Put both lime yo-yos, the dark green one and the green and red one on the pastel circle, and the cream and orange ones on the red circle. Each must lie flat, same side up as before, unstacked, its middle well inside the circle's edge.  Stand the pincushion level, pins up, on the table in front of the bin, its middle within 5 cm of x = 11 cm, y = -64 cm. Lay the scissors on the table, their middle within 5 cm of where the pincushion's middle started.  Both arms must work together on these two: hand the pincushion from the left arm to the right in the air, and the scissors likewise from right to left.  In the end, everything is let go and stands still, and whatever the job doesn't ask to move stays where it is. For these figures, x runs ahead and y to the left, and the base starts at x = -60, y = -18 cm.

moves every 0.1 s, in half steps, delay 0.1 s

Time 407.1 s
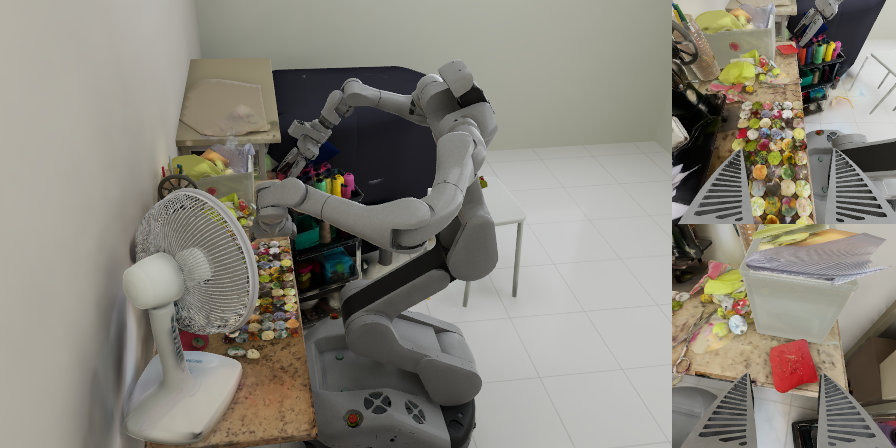C534 R451790745436576485474498597081e579742754 L453761617493578563599501511109e535681528 E500533

R503494374495514514489
R499492369493514513489
R495488367493514513489
R497488367493514513489e519546393
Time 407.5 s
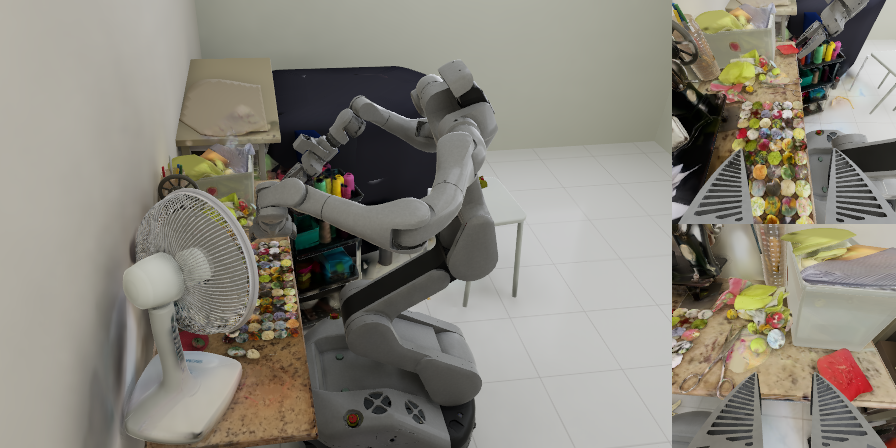C534 R451790721429570491485497599064e582755735 L453761617493578563599501511109e535681528 E500533

R497490369492514515489e531526411
R497492391495512514489
R499500411495512510489
R496508443497510506489
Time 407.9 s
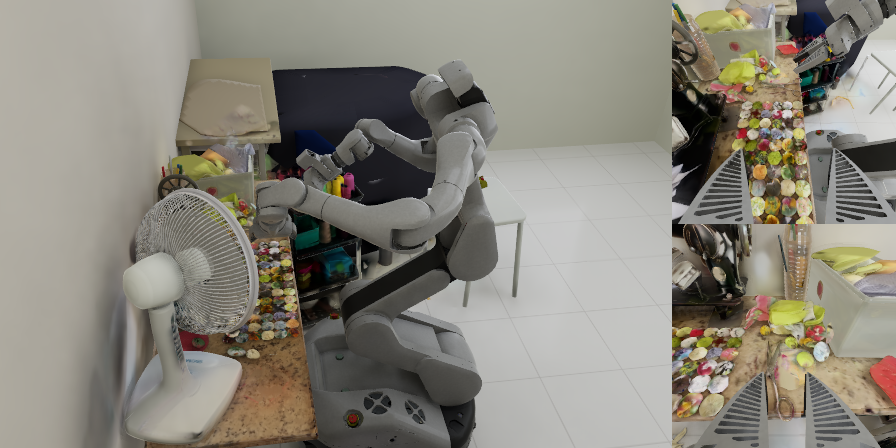C534 R451789697422563495493498600044e586760720 L453761617493578563599501511109e535681528 E500533

R493514467498506504490e510496505
R493524489500502502494e505494527
R494530497
R500524500
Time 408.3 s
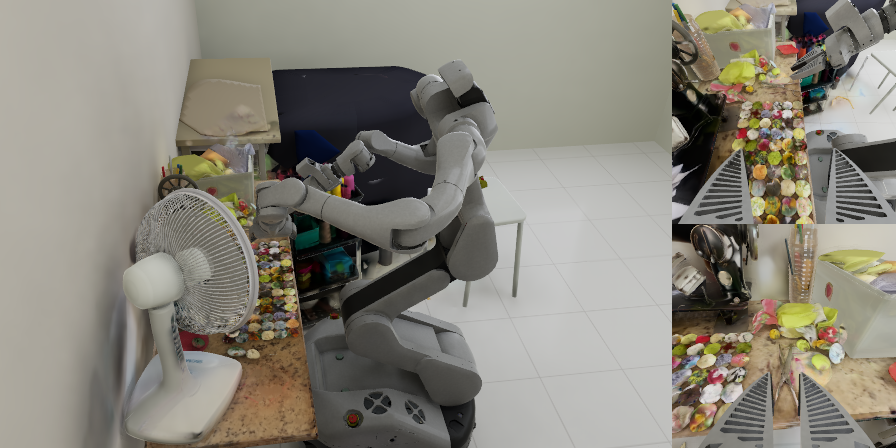C534 R448792693420561497496499600034e588760719 L453761617493578563599501511109e535681528 E500533

R504512498
R504506496
R504506496
R504506496
R504506498
R504504498
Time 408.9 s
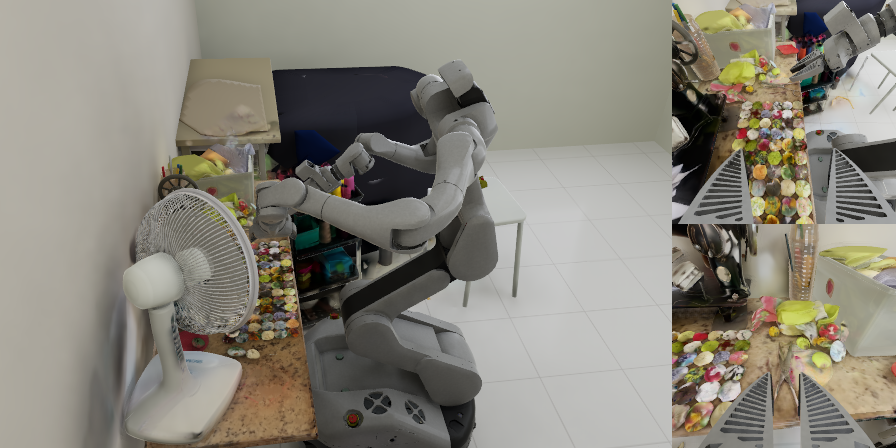C534 R449793693421561497495499600034e588760720 L453761617493578563599501511109e535681528 E500533

hold
hold
hold
R488518499498502500500
R476538496498504500500
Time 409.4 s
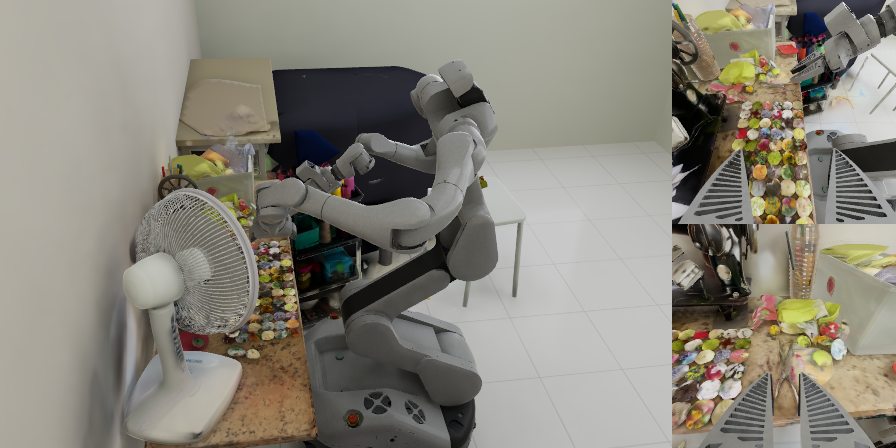C534 R449795693421561497496499600034e588760720 L453761617493578563599501511109e535681528 E500533

R468540497
R464528498
R468520501
R470514499
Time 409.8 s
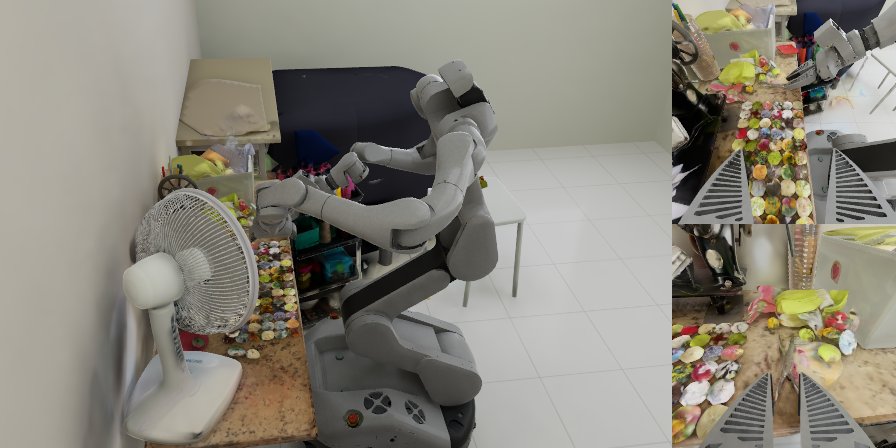C534 R444803693421562498497500600034e586761720 L453761617493578563599501511109e535681528 E500533

R480504498
R490496499
R494494499
R494494499
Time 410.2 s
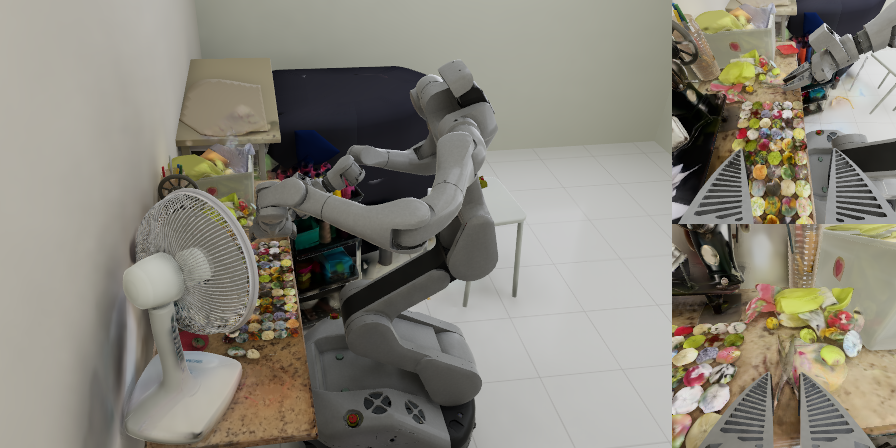C534 R441804693421562498497500600034e584761720 L453761617493578563599501511109e535681528 E500533

R496494500
R496496500
R496496500
R496496500
R498500500
R500502500
R500502500
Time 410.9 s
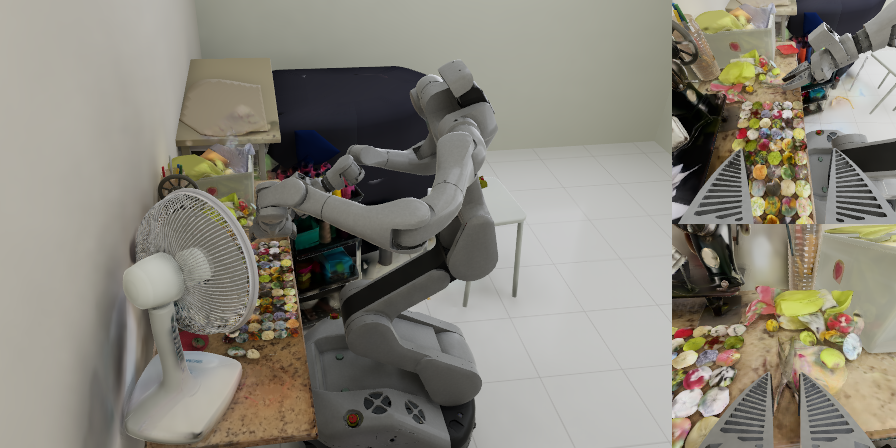C534 R441804692421561498497500600034e584761720 L453761617493578563599501511109e535681528 E500533

R500502498
R500502500
R500502500
R500504502
R502504500
R502506500
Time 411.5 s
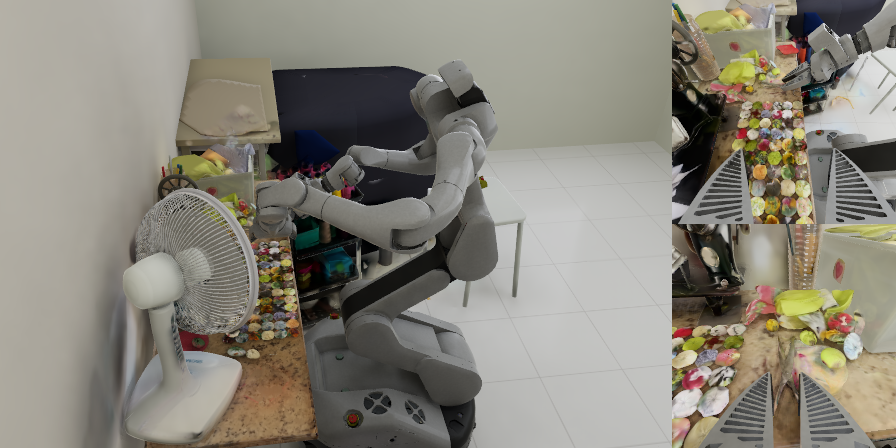C534 R441804693421561498497500600034e584761720 L453761617493578563599501511109e535681528 E500533

R502506498
R502508500
R504506500
R504506500
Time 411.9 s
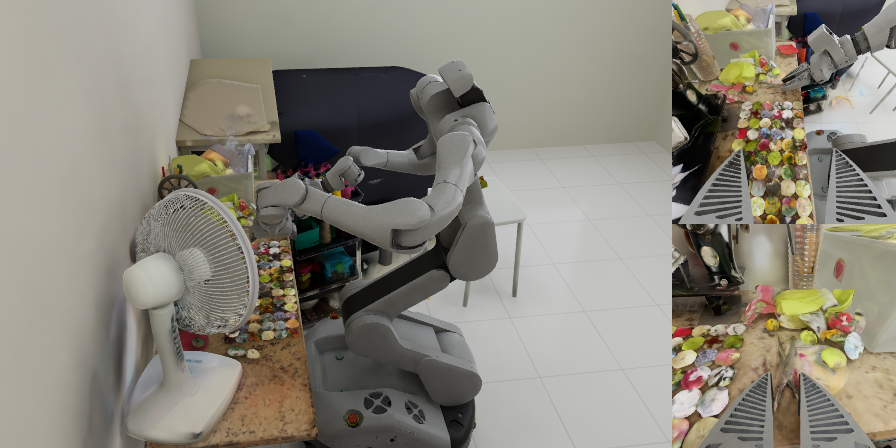C534 R440804693421561498497500600034e584761720 L453761617493578563599501511109e535681528 E500533

R504506500
R504508498
R504510498
R504508500
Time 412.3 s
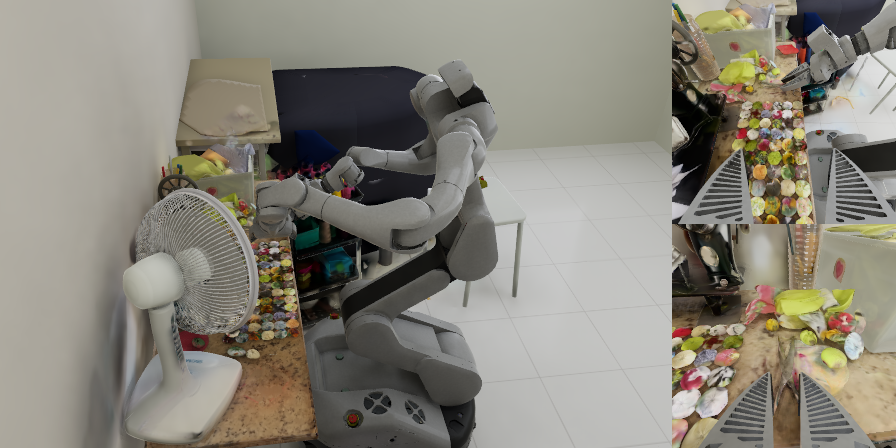C534 R440804692421561498497500600034e584761720 L453761617493578563599501511109e535681528 E500533

R506506501
R500500500
hold
hold
hold
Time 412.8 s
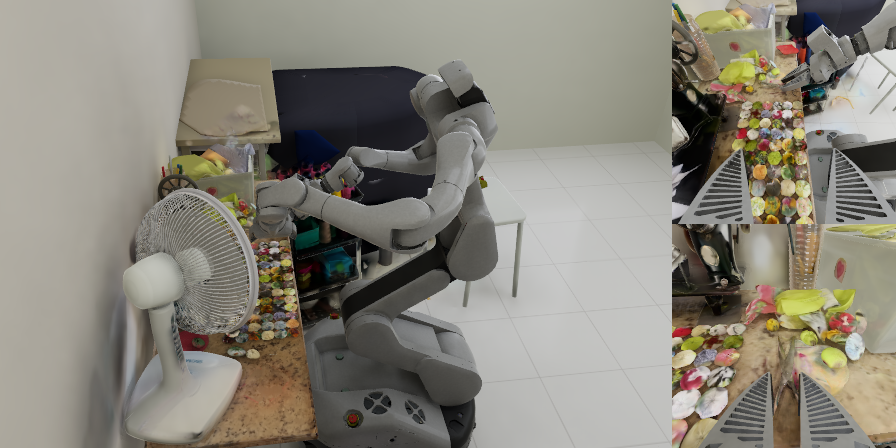C534 R440804692421561498497499600034e584761720 L453761617493578563599501511109e535681528 E500533

hold
R502502500500500500495
R502502500500500500495
R502500500500500500489
R502500500500500500489
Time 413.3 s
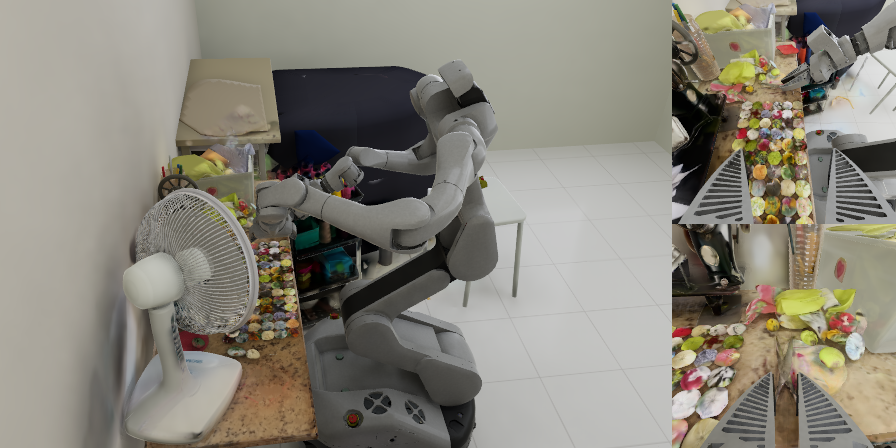C534 R440804692421561498497500600025e584761720 L453761617493578563599501511109e535681528 E500533

R500502500500500500489
R500502502500500500490
R502500502500500500492
R500500500500500500494
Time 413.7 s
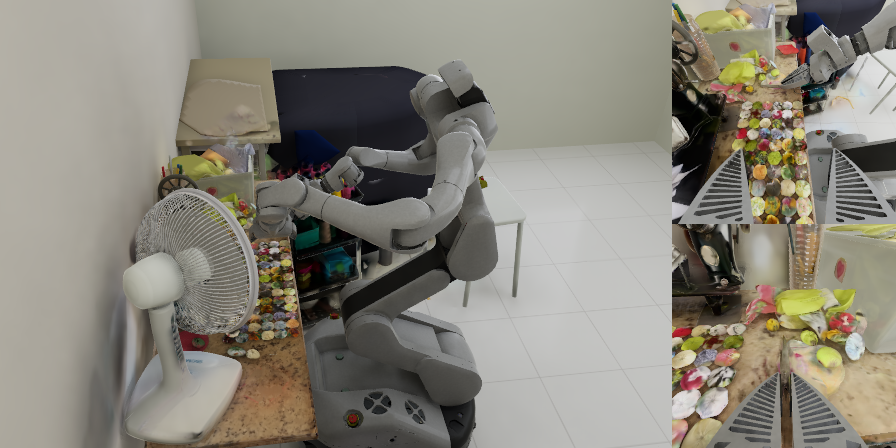C534 R440804692421561498497500600011e584761720 L453761617493578563599501511109e535681528 E500533

R500500500500500500495
R500500500500500500495
R500500500500500500505
hold
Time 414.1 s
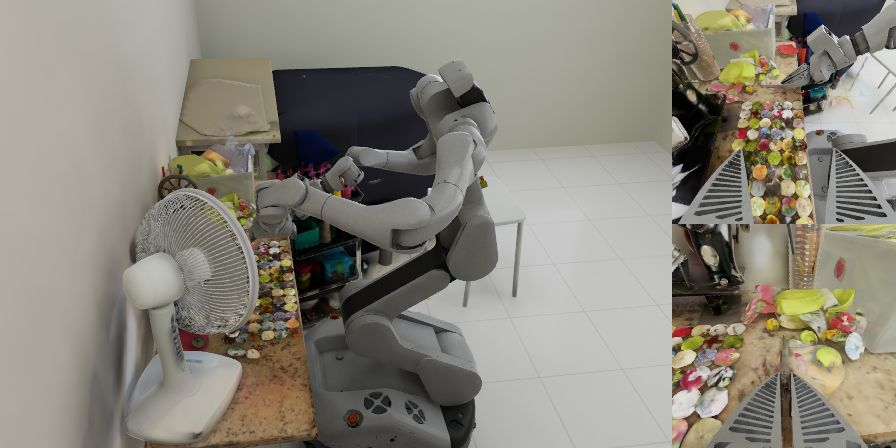C534 R440804692421561498497500600010e584761720 L453761617493578563599501511109e535681528 E500533

hold
hold
R502476500
R504454500
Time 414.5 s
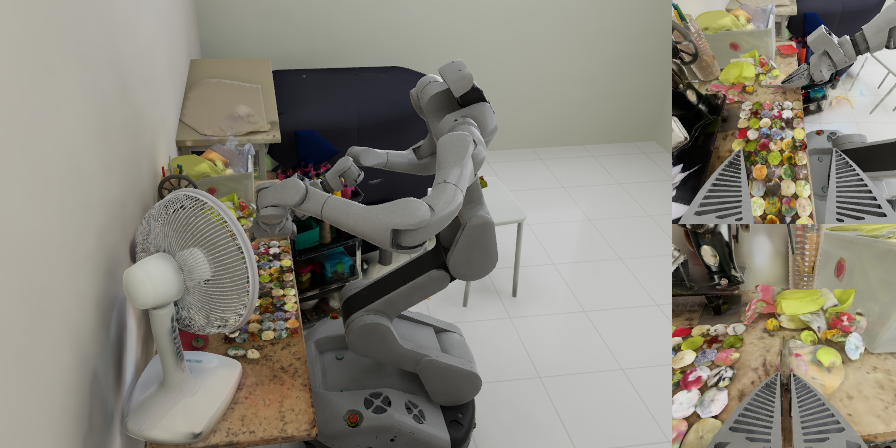C534 R441804692421561498497500600010e583761720 L453761617493578563599501511109e535681528 E500533

R504446496
R505448492500496502500
R504456478500482502500
R503464466500472502500
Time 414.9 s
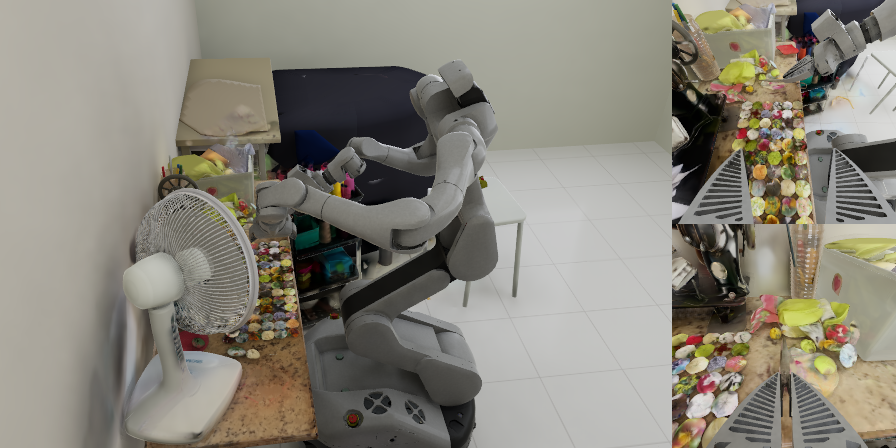C534 R442795691421561494492500600010e581761722 L453761617493578563599501511109e535680528 E500533

R504470456502462502500
R505470454502458502500e464468597 Le498486502
R503472452502454500500e455458606 Le498484502
R499472454502452502500 L494490499
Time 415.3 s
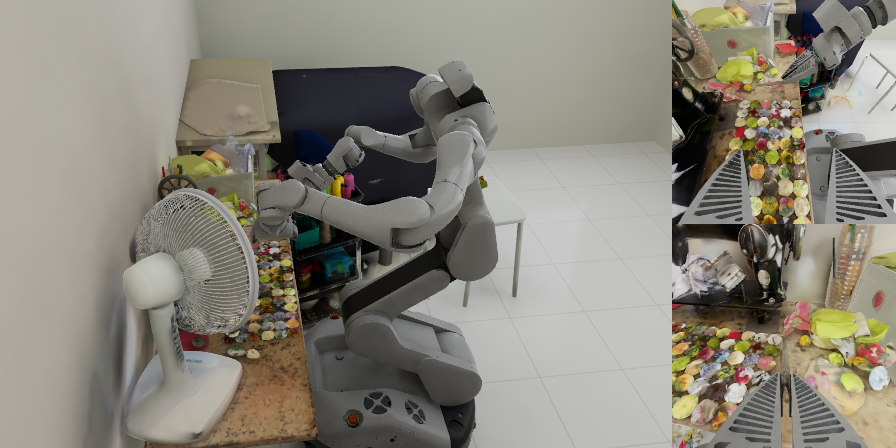C534 R445790680427561471464501593010e576755736 L453761617493578563599501511109e535680528 E500533

R499472454504452502500
R498474456504452502500 L504504500
R494472459504452504500
R496474457504452504500
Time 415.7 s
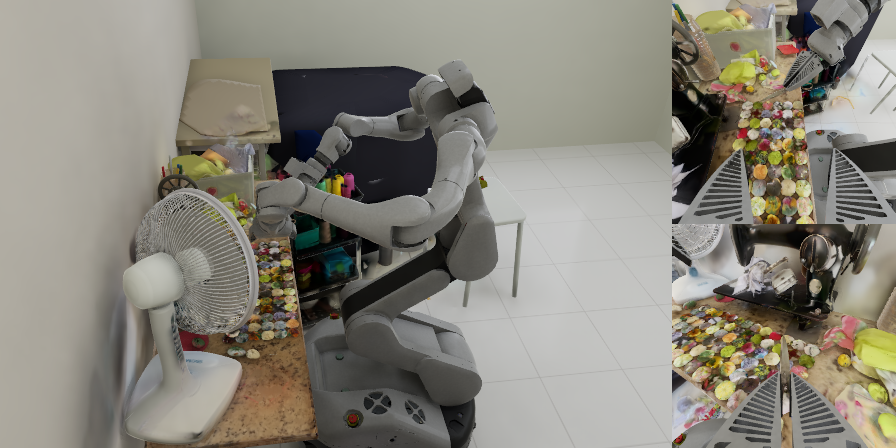C534 R446786669441561447434502575010e565745752 L453761616493578563599500511109e535679528 E500533

R496474457502452504500
R492470457502452504500
R488468459502452504500
R484460458501452506500 Le498486502
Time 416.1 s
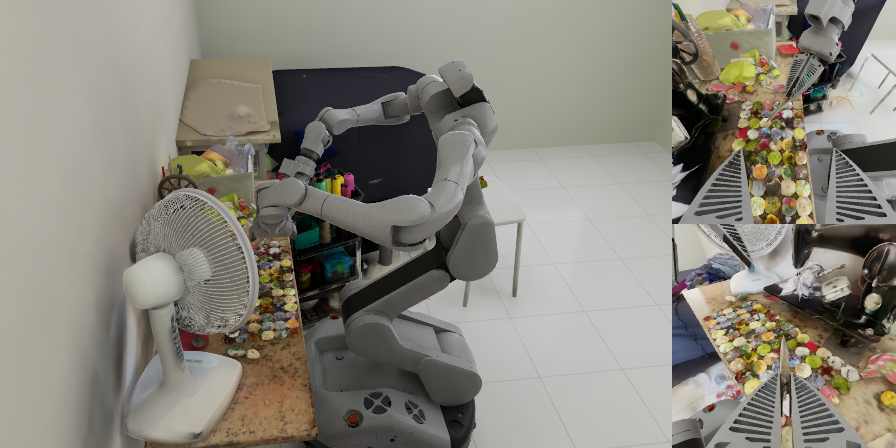C534 R449784658465562430412503547010e551736757 L453761616493578563599501511109e534678528 E500533

R480456458501452508500 L498510520500500500495e487490509
R481454454501452508500 L486510539500500502495
R481452450499454508500 L495524550500502500489
R483450446497456506500 L499528548500500498489
